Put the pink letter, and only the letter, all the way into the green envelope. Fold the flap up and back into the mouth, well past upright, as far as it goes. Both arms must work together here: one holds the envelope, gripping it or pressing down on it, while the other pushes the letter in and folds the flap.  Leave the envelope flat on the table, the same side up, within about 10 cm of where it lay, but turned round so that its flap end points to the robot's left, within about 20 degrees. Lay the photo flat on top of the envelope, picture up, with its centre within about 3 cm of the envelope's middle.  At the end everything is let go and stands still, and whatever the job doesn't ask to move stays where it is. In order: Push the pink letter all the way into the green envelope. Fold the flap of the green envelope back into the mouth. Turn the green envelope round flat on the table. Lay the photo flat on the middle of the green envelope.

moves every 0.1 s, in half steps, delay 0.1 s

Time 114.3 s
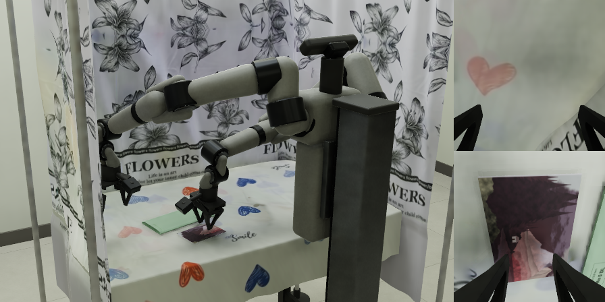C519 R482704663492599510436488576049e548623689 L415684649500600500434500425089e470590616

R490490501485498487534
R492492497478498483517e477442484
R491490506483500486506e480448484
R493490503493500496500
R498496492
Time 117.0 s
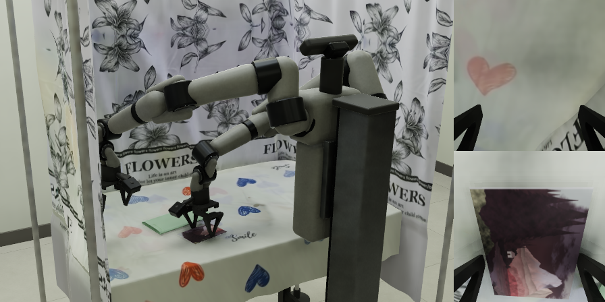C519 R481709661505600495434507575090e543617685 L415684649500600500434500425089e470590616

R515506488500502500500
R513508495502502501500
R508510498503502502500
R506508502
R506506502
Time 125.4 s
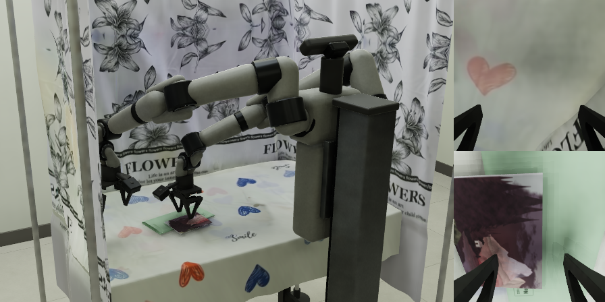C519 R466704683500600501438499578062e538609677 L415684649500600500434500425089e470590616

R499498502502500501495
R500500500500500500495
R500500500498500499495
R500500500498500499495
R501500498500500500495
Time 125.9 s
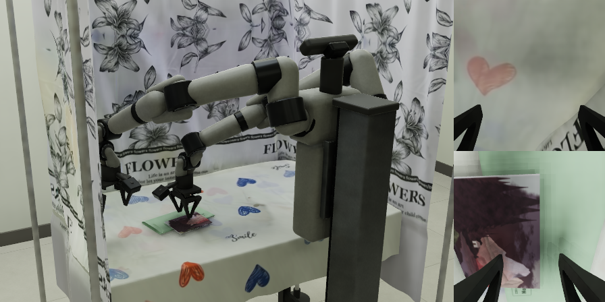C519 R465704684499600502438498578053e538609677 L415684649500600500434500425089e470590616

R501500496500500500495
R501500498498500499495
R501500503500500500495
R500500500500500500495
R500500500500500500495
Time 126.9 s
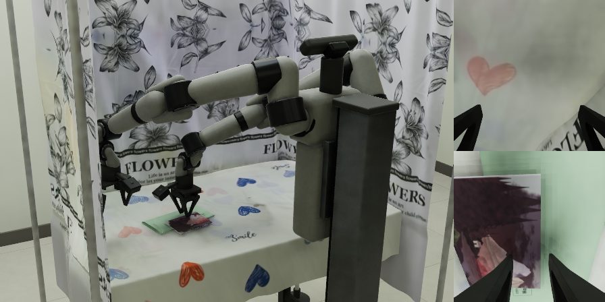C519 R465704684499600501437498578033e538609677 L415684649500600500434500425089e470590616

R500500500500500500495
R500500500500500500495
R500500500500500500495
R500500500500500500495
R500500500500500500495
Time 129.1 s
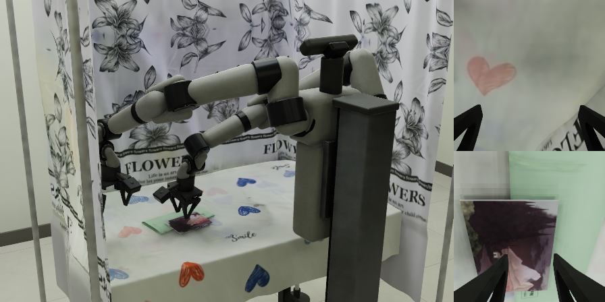C519 R465701676488598513434482572051e540611681 L415684649500600500434500425089e470590616

R528506495515504513531e524542528
R523510487512502511515e523546520
R520510485510500509505
R511506495507502507500
R504510501
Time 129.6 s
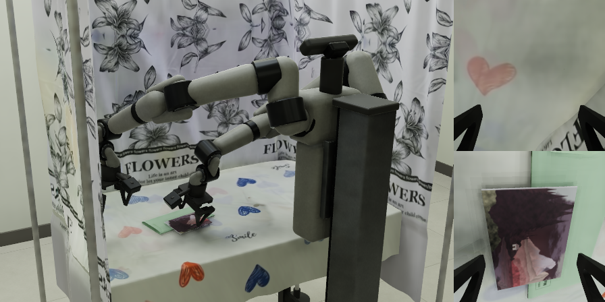C519 R470701673478594525437467570089e545618687 L415684649500600500434500425089e470590616

R501514506
R501516506
R501514503
R499512502
R498510503e494494494
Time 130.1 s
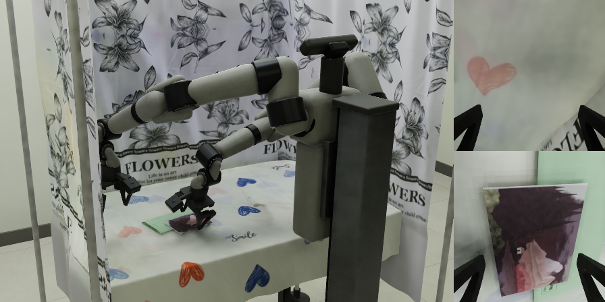C519 R471704674478594526438466571089e546621686 L415684649500600500434500425089e470590616

R497506501e494492494
hold
hold
hold
R492498509
R486496517
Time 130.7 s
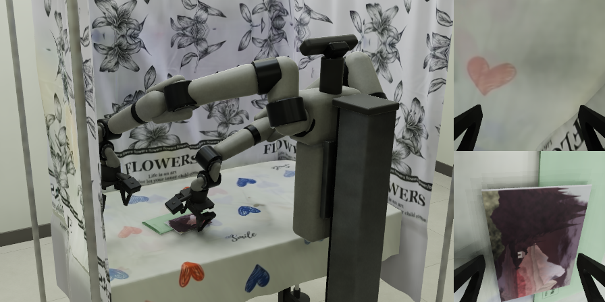C519 R470705674478594526438466571089e545620686 L415684649500600500434500425089e470590616

R479494527
R477496528
R485496519
R488496514
R487498515
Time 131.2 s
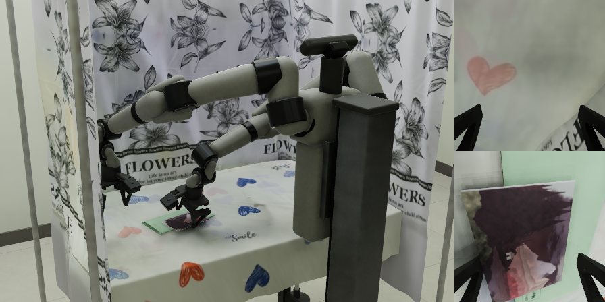C519 R466705679478594526439466571089e543617684 L415684649500600500434500425089e470590616

R485496519
R491496513
R492496509
R491496510
R489496512
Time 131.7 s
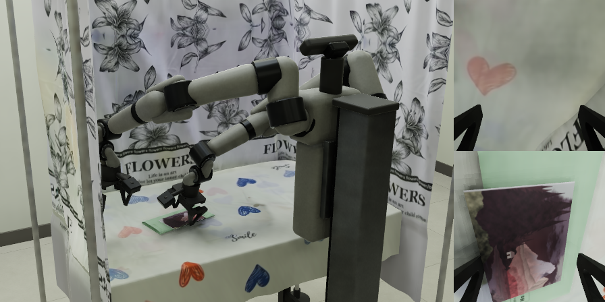C519 R464704682478594526439466571089e542616683 L415684649500600500434500425089e470590616

R491496513e500506500
R492498509e502510501
hold
R507506497
R506504499
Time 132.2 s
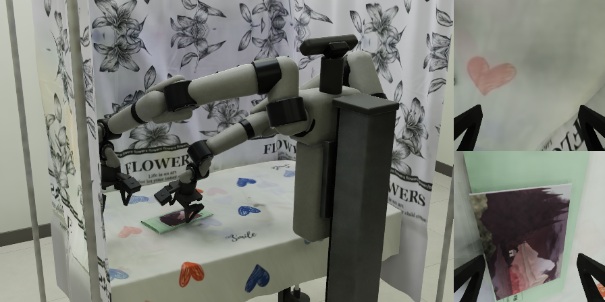C519 R461703684477593527438464570089e542616683 L415684649500600500434500425089e470590616

R504502501
R504502501
hold
hold
hold
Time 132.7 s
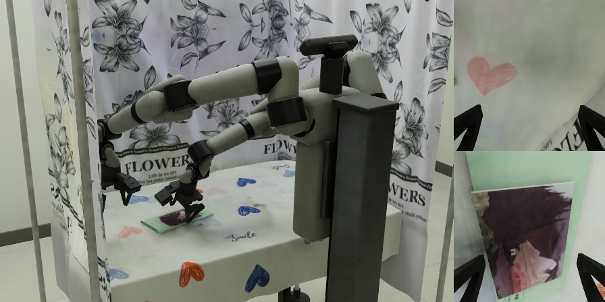C519 R462703684477594527438465570089e542616683 L415684649500600500434500425089e470590616

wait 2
R503496495
R508494491
R509472490
R511452491
R517448500496492492500
R528458505485486483500
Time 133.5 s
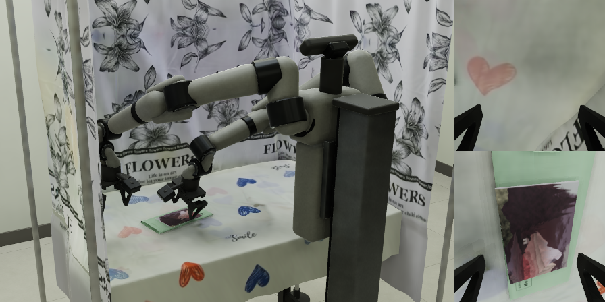C519 R464698680479595524437468570089e544613686 L415684649500600500434500425089e470590616

R537464510480484477500
R537464513481484478500
R537462506481482478500
R538464504480482477500
R523478508488490485500
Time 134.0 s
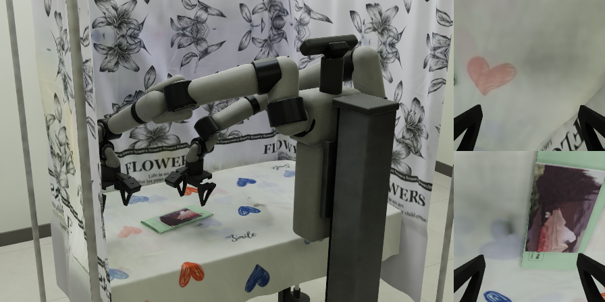C519 R473689679495600504423494563089e547600692 L415684649500600500434500425089e470590616

R508492510
hold
R502502497
R502502497
hold
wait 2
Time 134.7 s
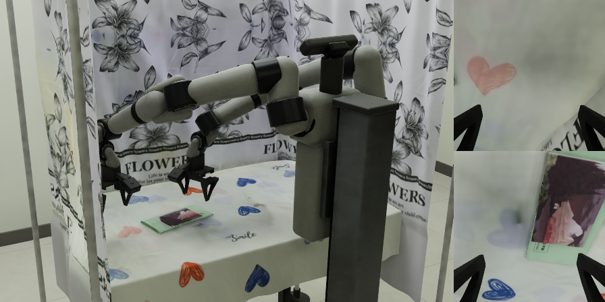C519 R475687681500600501421499561089e548596693 L415684649500600500434500425089e470590616

hold
hold
hold
hold
hold
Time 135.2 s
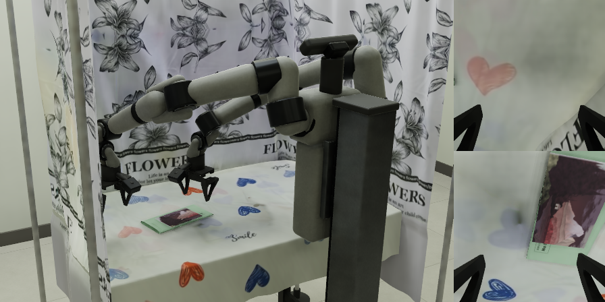C519 R475687680500600500421500561089e548596693 L415684649500600500434500425089e470590616

hold
hold
hold
hold
hold
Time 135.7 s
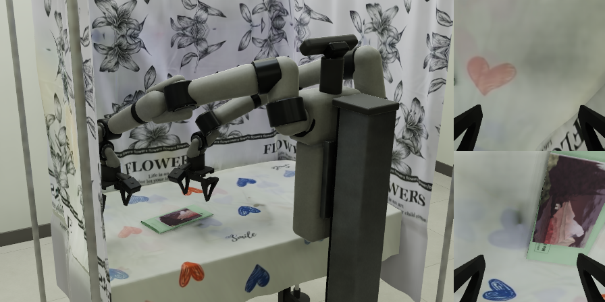C519 R475687680500600500421500561089e548596693 L415684649500600500434500425089e470590616

hold
hold
hold
hold
hold
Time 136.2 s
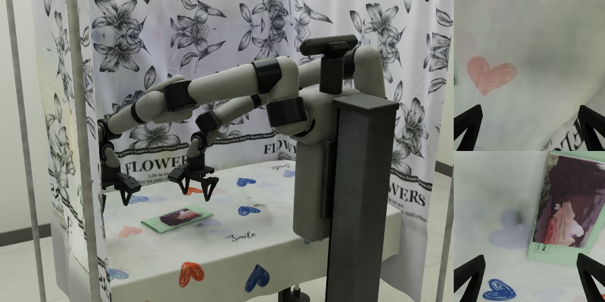C519 R475687680500600500421500561089e548596693 L415684649500600500434500425089e470590616

done
